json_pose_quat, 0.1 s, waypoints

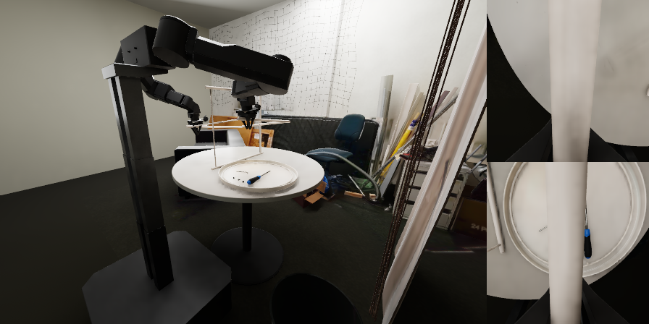R 372 -215 279, 12 -3 -99, 1 -100 3, 18. L 368 255 193, 5 -2 -100, 1 -100 2, 17. Camera -384 -854 409, 71 63 -31, 67 -75 0
{"right": {"position": [0.372, -0.215, 0.279], "rotation": [0.017, 0.998, 0.008, 0.058], "gripper": 0.018}, "left": {"position": [0.368, 0.255, 0.193], "rotation": [0.010, 1.000, 0.003, 0.027], "gripper": 0.017}}

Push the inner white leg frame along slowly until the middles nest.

{"right": {"position": [0.373, -0.216, 0.277], "rotation": [0.013, 0.998, 0.012, 0.063]}, "left": {"position": [0.369, 0.253, 0.189], "rotation": [0.013, 0.999, 0.002, 0.030], "gripper": 0.016}}
